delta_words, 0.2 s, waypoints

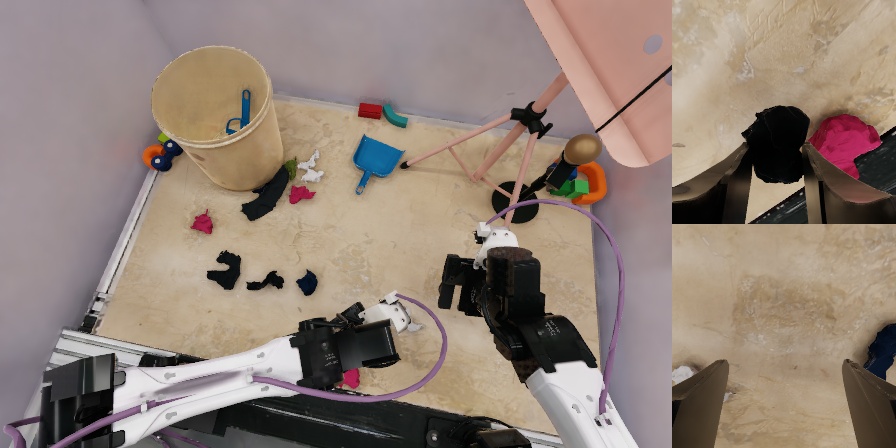R 256 650 87, 6 85 53, 99 -1 -10, 82. L 13 686 -9, 27 95 18, 54 0 -84, 34. Camera 751, 0 94 33, 100 0 0

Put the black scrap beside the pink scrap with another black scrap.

R left 67 up 6 away 60 tipaway 7 ccw 3 open 1 L left 84 up 18 away 19 ccw 8 tipleft 1 close 34
